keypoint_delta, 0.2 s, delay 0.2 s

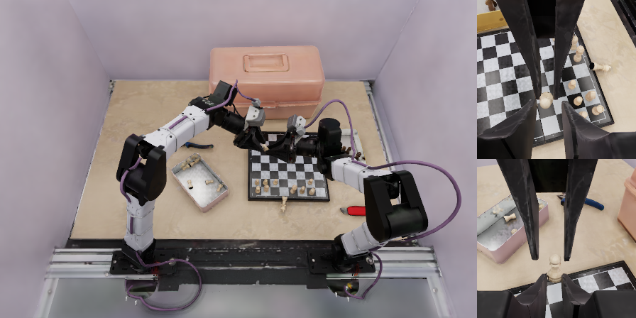R 100 801 485, -95 17 25, 26 1 97, 14. L 73 779 489, 89 39 -25, -26 -2 -96, 27. Camera 956, 0 87 49, 100 0 0

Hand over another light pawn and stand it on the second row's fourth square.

R500500500504500515497500487 L505505501505495509501493500
